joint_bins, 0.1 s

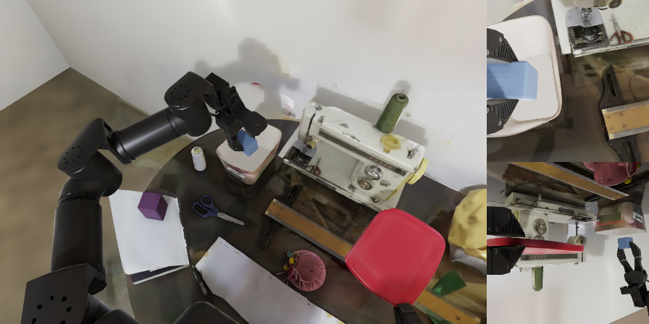R joints -18 -118 74 -134 24 -1 -55, 344 -294 200, 81 59 -4, 3 2 100, 11. L joints -89 51 -75 -86 -5 21 -85, 584 251 188, 27 -12 -96, -93 24 -29, 42. Camera 123 -20 899, 46 28 -84, 50 -86 -1

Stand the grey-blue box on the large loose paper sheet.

128 128 128 128 128 128 128 0 131 139 131 113 132 127 131 67
